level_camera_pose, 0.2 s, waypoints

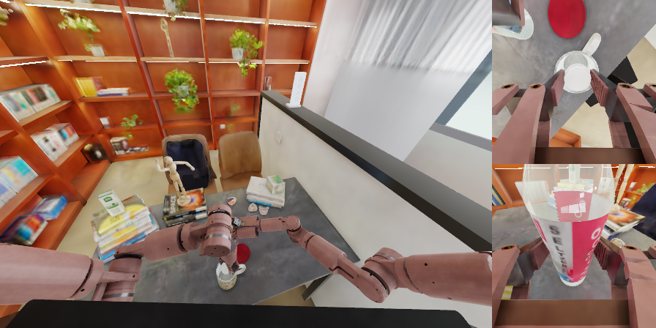R -102 671 386, -89 43 15, 17 0 99, 54. L -52 668 239, 1 100 0, 77 -1 -63, 38. Base. Camera 789, 2 61 80, 100 -3 0
R475668346411543515517500599054 L487667310501600500577499437038 B500500500

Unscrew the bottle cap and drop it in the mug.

R475668346411543515517500599014 L486669310500600500578500437000
